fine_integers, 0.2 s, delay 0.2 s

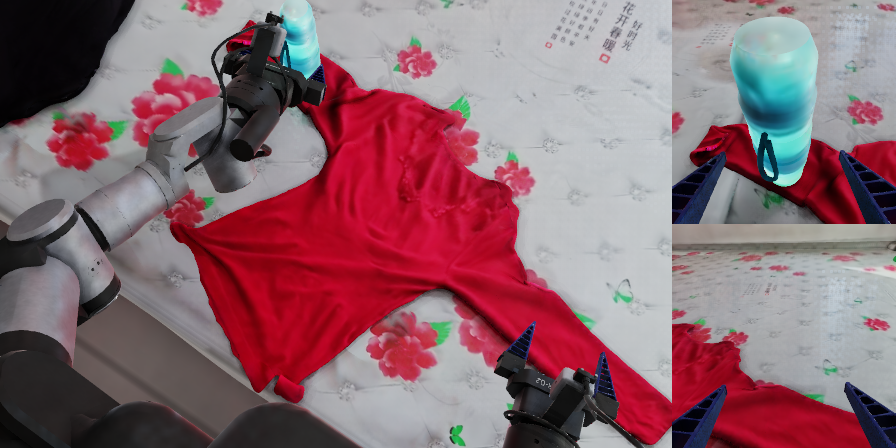R 445 -217 167, 95 14 -27, 14 -99 -1, 103. L 621 384 155, 86 17 -49, 20 -98 0, 102. Camera 143 -14 1185, 25 16 -95, 54 -84 0
44488,-21704,16724,-24253,-1640,-18340,10340,62079,38351,15513,-26124,-2624,-15376,10212

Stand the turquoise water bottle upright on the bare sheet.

44488,-21704,16724,-24253,-1640,-18340,10340,66370,39530,15064,-26080,-2670,-15308,9933
